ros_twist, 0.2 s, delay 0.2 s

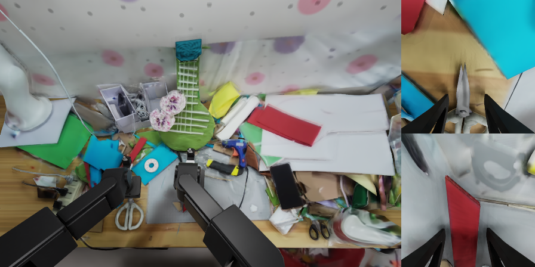R 569 -57 16, 2 -1 -100, -5 -100 0, 53. L 533 157 14, -10 -1 -99, 8 -100 0, 45. Camera 384 -88 836, 43 -1 -90, 0 -100 1

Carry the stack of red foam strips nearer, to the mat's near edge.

right_twist: {linear: {x: 0.002, y: 0.000, z: 0.002}, angular: {x: 0.00, y: 0.00, z: 0.00}}
right_gripper: {position: 0.055}
left_twist: {linear: {x: 0.000, y: 0.000, z: 0.000}, angular: {x: 0.00, y: 0.00, z: 0.00}}
left_gripper: {position: 0.046}
